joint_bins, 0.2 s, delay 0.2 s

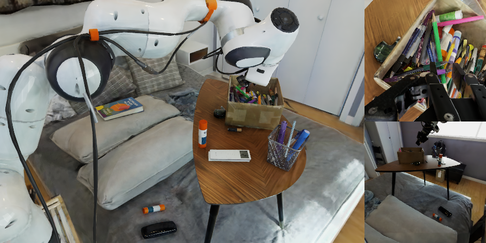R joints 0 31 -15 -74 48 116 76, 794 -15 163, 38 49 -78, 92 -30 27, 23. Camera 131 -523 575, 47 66 -58, 81 -59 -2

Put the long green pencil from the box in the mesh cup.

134 134 128 138 119 128 133 68
